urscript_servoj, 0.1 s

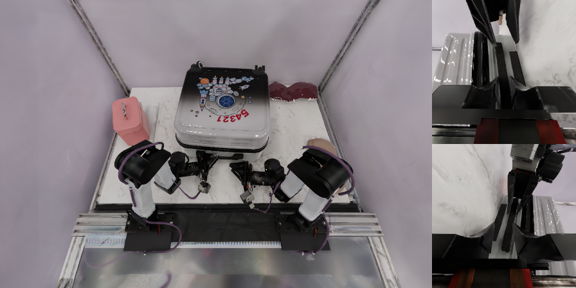R joints 36 103 9 72 -42 -100, 216 -37 60, 16 95 -25, 13 23 96, 46. L joints -30 110 15 80 46 95, 264 39 69, 22 -96 -18, -15 15 -98, 26. Camera -113 13 856, 50 3 -87, 1 -100 -3
servoj([0.6213, 1.7892, 0.1583, 1.2600, -0.7345, -1.7421]) # right
rq_move(117) # right
servoj([-0.5282, 1.9256, 0.2704, 1.3945, 0.8020, 1.6587]) # left
rq_move(177) # left

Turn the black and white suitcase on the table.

servoj([0.6167, 1.8082, 0.1781, 1.2909, -0.6806, -1.7599]) # right
rq_move(115) # right
servoj([-0.5590, 1.9671, 0.3187, 1.3860, 0.8294, 1.7810]) # left
rq_move(255) # left
